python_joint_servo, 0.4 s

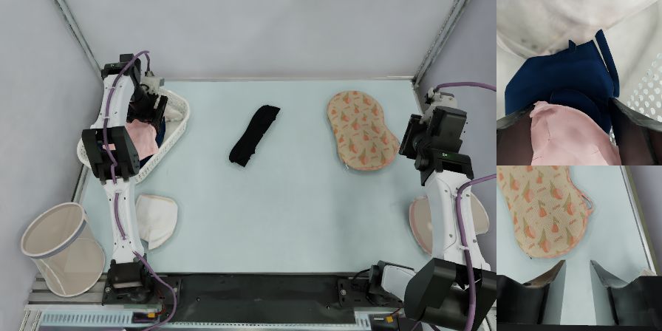R joints -15 67 59 -29 0 0, 332 -391 217, 78 -19 -60, -24 -97 0, 28. L joints 6 146 141 -74 5 20, 499 360 70, 20 -6 -98, -25 -97 1, 71. Camera -174 1 963, 51 3 -86, 2 -100 -2
right.servo_j([-0.254, 1.171, 1.024, -0.503, -0.001, -0.003])
right.gripper.move(0.028)
left.servo_j([0.098, 2.546, 2.458, -1.292, 0.087, 0.355])
left.gripper.move(0.071)

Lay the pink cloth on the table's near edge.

left.servo_j([0.101, 2.574, 2.562, -1.366, 0.094, 0.356])
left.gripper.move(0.065)
